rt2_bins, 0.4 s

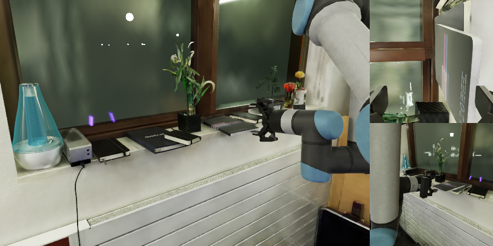R 582 -100 70, 98 -10 -18, -18 0 -98, 85. Camera -20 620 312, 79 -56 -27, -58 -82 0

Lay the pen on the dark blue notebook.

0 129 99 152 136 167 165 0
